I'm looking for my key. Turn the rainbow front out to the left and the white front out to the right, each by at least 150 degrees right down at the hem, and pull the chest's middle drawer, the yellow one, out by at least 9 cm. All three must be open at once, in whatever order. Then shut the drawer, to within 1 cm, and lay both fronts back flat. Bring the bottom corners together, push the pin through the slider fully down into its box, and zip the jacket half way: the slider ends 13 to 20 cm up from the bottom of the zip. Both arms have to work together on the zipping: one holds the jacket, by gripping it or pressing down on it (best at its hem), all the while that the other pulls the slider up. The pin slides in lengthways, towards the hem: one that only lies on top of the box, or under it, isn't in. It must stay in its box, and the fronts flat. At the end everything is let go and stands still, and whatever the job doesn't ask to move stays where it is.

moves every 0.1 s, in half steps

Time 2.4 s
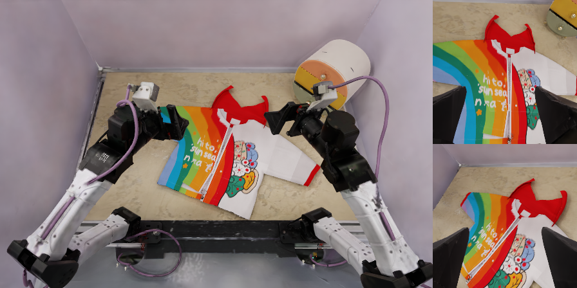C562 R545657362456520588587533536090 L466665359543535583589468467090

R483524489503490498467 L506520494490504507460
R468546478506478494467 L512540485479506516460
R464548474508476494475 L513544484476508518460
R455536468514468496500 L517548479474510522470
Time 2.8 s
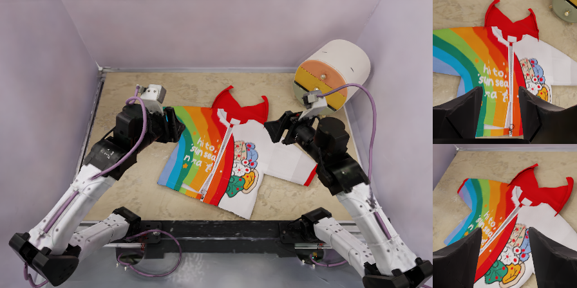C562 R542668360452526584586532540057 L468672358543546578590470468041

R447522468522464497500 L513546477474510522475
R452512471523468499500 L510534479480510520487
R449520469522466497500 L510538479477510523500
R447520470523464499500 L510544479474510526500
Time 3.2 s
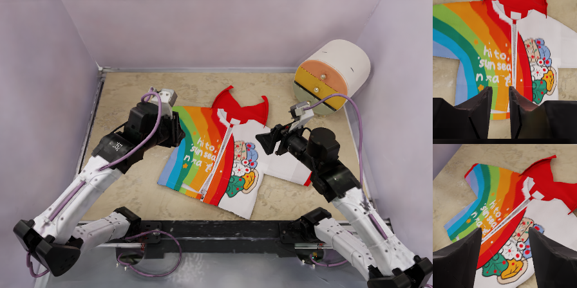C562 R536677355441525577580528553057 L471679355542560568591474467022

R452514474523466499500 L510536482478510522500
R450520471523464499500 L510544479476512525500
R446518469524462501500 L506548477474512526500
R450514471524466501500 L508538480478510522500
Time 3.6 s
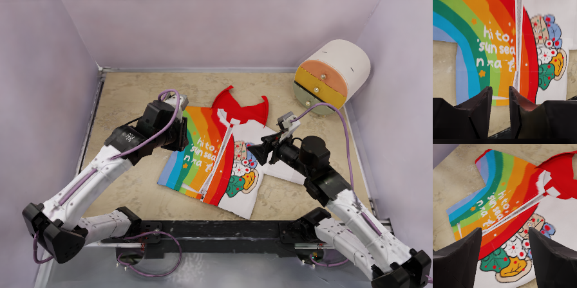C562 R529686351431525567572524565057 L473687352537573557592480466022

R447520468522464500500 L510542479477512523500
R446520469524464501500 L509546477473512525500
R451516473523468502500 L510536479478510522500
R449524469522466500500 L512542478475512524500
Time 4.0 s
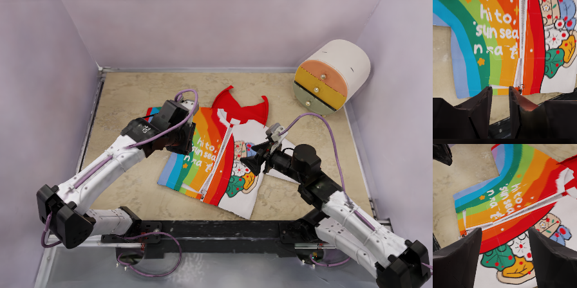C562 R523694346422524557562519576057 L475695350532584545592485464022

R447526470522464500500 L510548475473512525500
R452518474523466502500 L507538478478510522500
R448522472523464502500 L509544477475512524500
R446524469523462502500 L508546473473514525500
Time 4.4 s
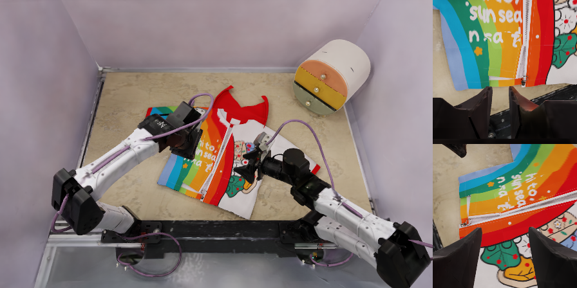C562 R517704342415527546551515585057 L477703347524592532592490461022

R450512471522466505500 L509538477475512521500
R447518470522464505500 L510546475472512523500
R447520470523464506500 L509548470470514524500
R448518472523466506500 L508540473473512520500
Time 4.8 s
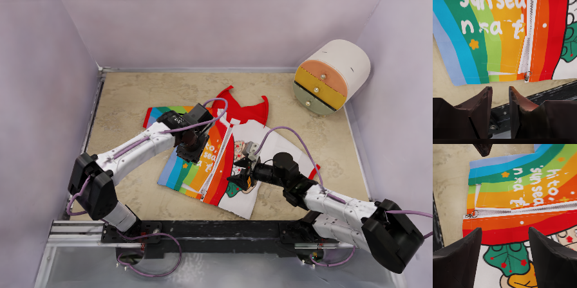C562 R510713337410530533538512592057 L479711345514597519591495459022

R451526470522466507500 L509552470471514521500
R453522476524468511500 L508558468471514521500
R455522479524470511500 L511556469472514519500
R464518485520478513500 L508556473478512514500
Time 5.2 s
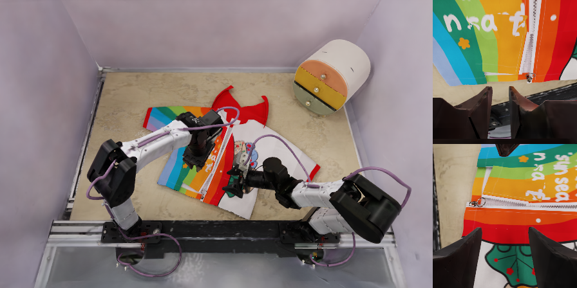C562 R506725333408533522526509596057 L481721342504600506589499455022

R471500493520484516500 L505546478484508508500
R476490499519488518500 L502536484491506504500
R479486502518490517500 L500536486492506503500
R481484500517490515500 L499538484491506504500
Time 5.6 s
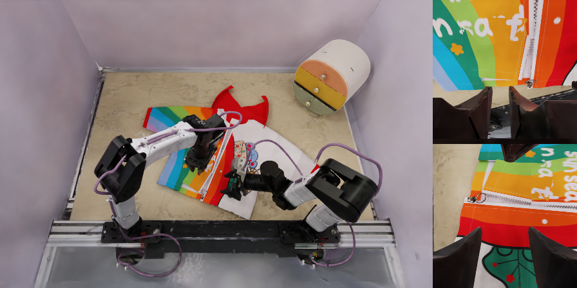C562 R504730332407531520523507597057 L482726342502600503589500454022

R484482498514492514500 L499534484491506504500
R484482498513492513500 L499530484492506503500
R486486497512492511500 L499526484492506503500
R486490497511492509500 L498526482492506503500
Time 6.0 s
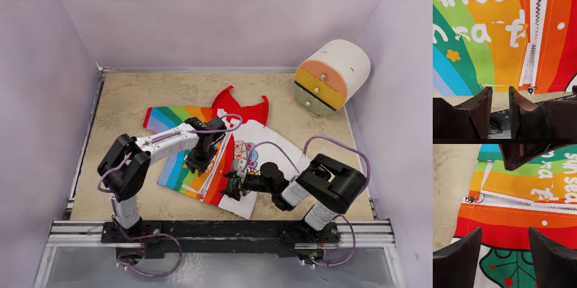C562 R504731333406529520523505597057 L482730342502600503589500454022

R488492496508492509500 L498526482492506503500
R489488495508492509500 L497522481491506504500
R489482495508492509500 L497516481492504503500
R489478495508494509500 L496510483492504503500
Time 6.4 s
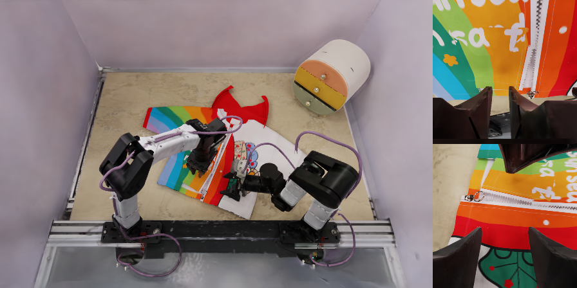C562 R504732333406528520522505597057 L482732342501600502588500453022

R489480495507494507500 L496508483492504503500
R491482497507494507500 L495508482492504503500
R491482497507494507500 L495508482492504503500
R492484498506494506500 L495506482492504503500
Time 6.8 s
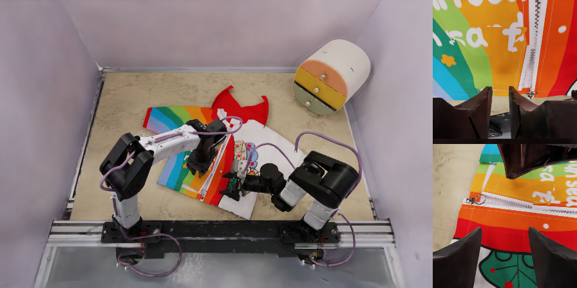C562 R503731332405526519521503598057 L482733341502600501588499453022

R493490497505496504500 L496504486495504503500
R496494498 L494502492
R497496499 L495500496
L496500498
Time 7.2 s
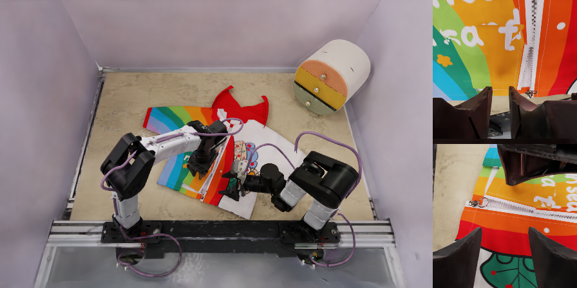C562 R502730332405524518519502598057 L482733340501600500587499451022

L496500498
L496500498
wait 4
R503508498498500497500 L505514504
R506512494497498492500 L511528505500502500500
R508522494496498491500 L511530505
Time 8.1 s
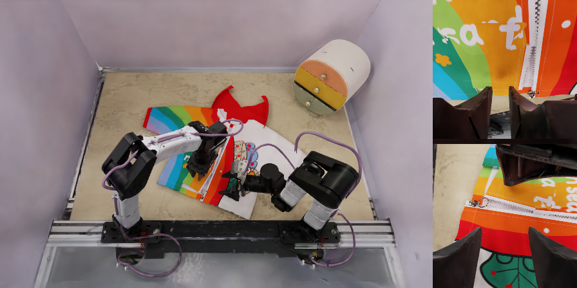C562 R503730332405525518519501598057 L482735339499600498587500451022

R512530492496498486500 L511528505
R513532494496500486500 L511516509
R514534493495500484500 L512510511504500495500
R513530494496500486500 L512508511504500495500
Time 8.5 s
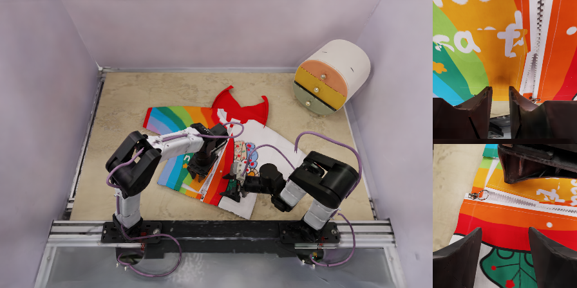C562 R503733331406529517518501598057 L482738339498600497587500451022

R513530494496500486500 L511506509
R514528496496502486500 L508504509
R516530495496502486500 L508502509
R516530495495502484500 L508502509
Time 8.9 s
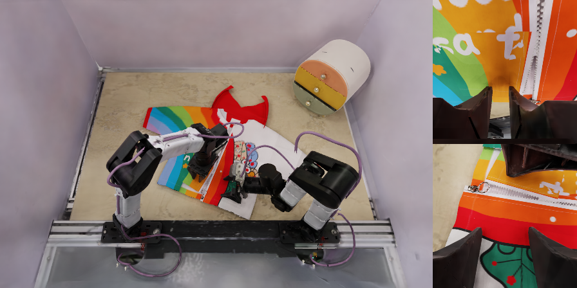C562 R504735331407532516517501599057 L482738339499600497587500451022

R515528497496502486500 L509502506
R515528497496502486500 L507502507
R515528497494504487500 L505502504
R515528497493504486500 L504500502
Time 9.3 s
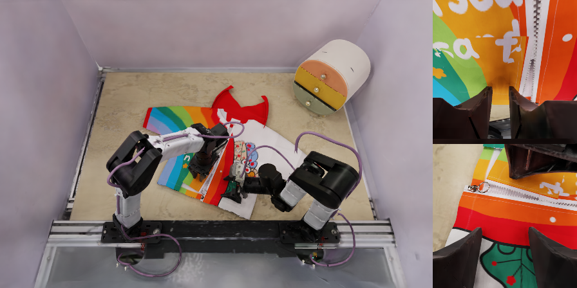C562 R504735331407532516517500599057 L483738340500600499587499451022

R515528497493504486500
R515528497493504486500
R514528496494504487500
R514528496492504488500
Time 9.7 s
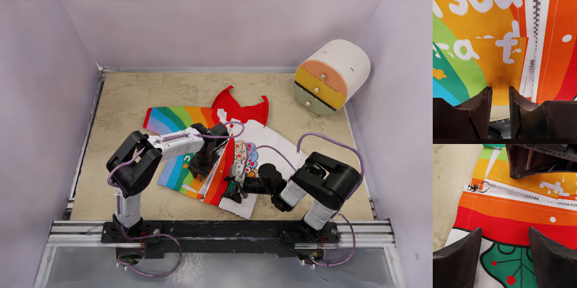C562 R504735331407533516517500599057 L483738340500600499587499451022

R514528496492502488500
R514526496492502488500
R512526497493502490500
R511524495493502490500
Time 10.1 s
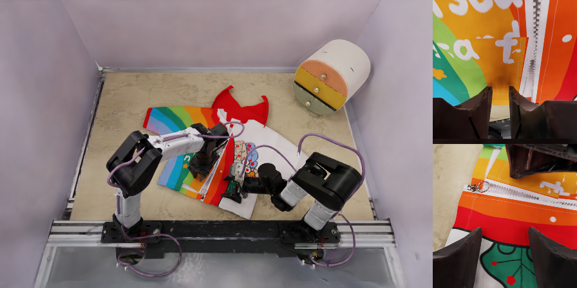C562 R504735331407534516517500599057 L483738340500600499587499451022

R511524495494502492500
R511524495494502492500
R512524497494502492500
R512524497494502492500
R512524497494502492500
R511524495494502492500
R511524495494502492500
R511524495494502492500
R511524495494502492500 L500500500500500500477
R512524497494502492500 L500500500500500500477
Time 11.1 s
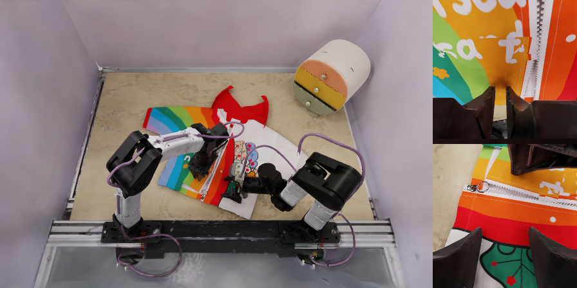C562 R504735331407534516517500599057 L483738340499600499587500450011

R512524497494502492500 L503500498499500498485
R511524495494502492500 L502500499499500498493
R511524495494502492500 L502500499499500498493
R511522495494502492500 L502500499500500500493
R511522495494502492500
R511522495494502492500
R511522495494502492500
R511522495494502492500
R511522495494502492500
R511522495494502492500
R511522495494502492500
R511522495494502492500
R511522495494502492500
R511522495494502492500
R511522495494502492500
R511522495494502492500
R511522495494502492500
R511522495494502492500 L502486499495494484493
R511522495494502492500 L502472499488490472493
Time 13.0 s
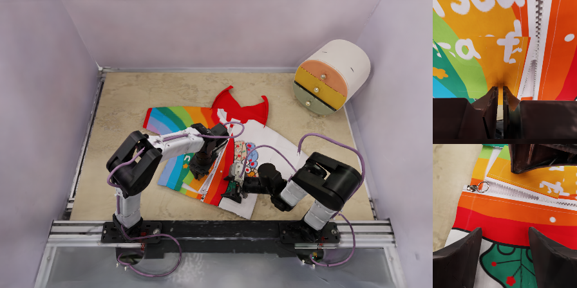C562 R504735331407534516517500599057 L483738340500600498587499451007

R511522495494502492500 L501460497484484461493
R511522495494502492500 L499450498480482451493
R511522495494502492500 L494442502480482448493
R511522495494502492500 L489440505482482447493
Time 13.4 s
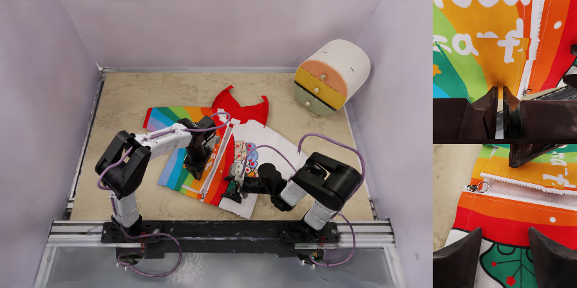C562 R504735331407534516517500599057 L483734339522597488589475461007

R511522495494502492500 L478444507482488447493
R511522495494502492500 L471450510483494449493
R511522495494502492500 L464456514485498448493
R511522495494502492500 L458460516486500449493
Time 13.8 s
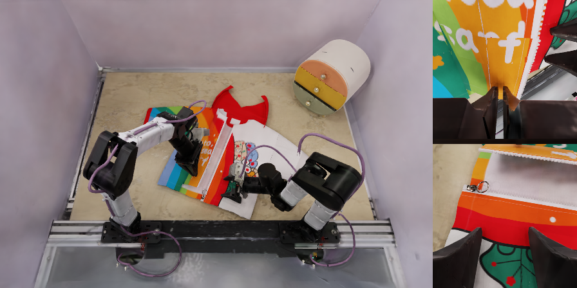C562 R504735331407534516517500599057 L479728341546586479581450471007

R511522495494502492500 L452468515486502449493
R511522495494502492500 L451474516486502449493
R511522495494502492500 L454484514485504448493
R511522495494502492500 L458490513484504446493
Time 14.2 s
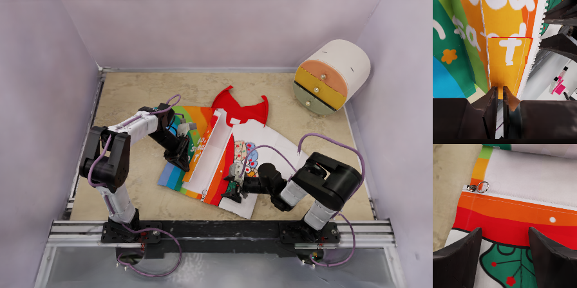C562 R504735331407534516517500599057 L473726344563573474569432476007

R511522495494502492500 L457496514486504447493
R513522494493502493500 L453500516486504447493
R513522494493502493500 L455510515494504461493
R513522494494502492500 L460514512499504477493
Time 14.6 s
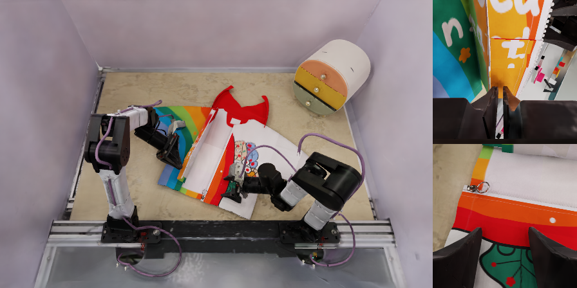C562 R504735331407534516517500599057 L466728347580551469550414486007

R512522492493502493500 L468512506504504488493
R512522492493502493500 L478502503507506493493
R511522495494502492500 L482506505508506494493
R512522492493502493500 L483510504508506497493
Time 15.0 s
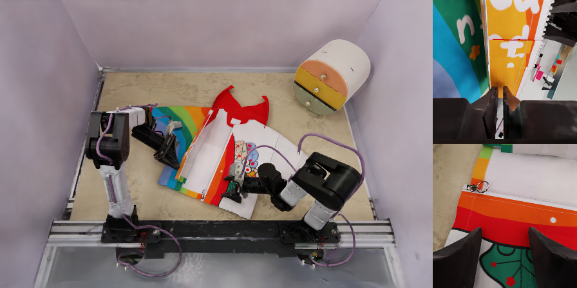C562 R504735331407534516517500599057 L464730347581549468547413486007

R512522492493502493500 L482514505508504497493
R511522495493502493500 L482516505506504498493
R511522495494502492500 L482518505507504500493
R513522494493502493500 L483520507509504499493
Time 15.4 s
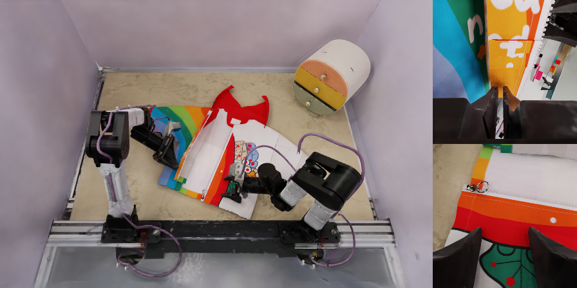C562 R504735331407534516517500599057 L463732348582548468546412487007

R512522492493502493500 L483516507509504499493
R511522495494502492500 L486512507509504499493
R512522492494502492500 L487508506510506501493
R513522494493502493500 L487506506510506501493
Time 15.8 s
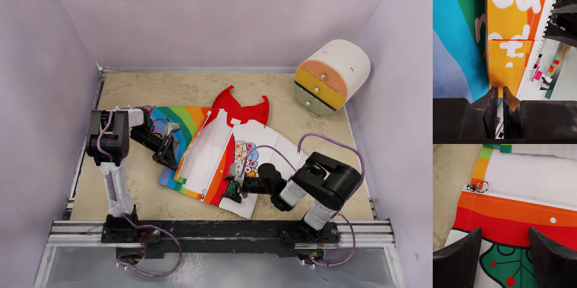C562 R504735331407534516517500599057 L462733348582547468546412488007

R513522494493502493500 L487504506512506500493
R513522494493502493500 L487504506512506500493
R512522492493502493500 L489504505510504501493
R512522492493502493500 L492502506508504502493
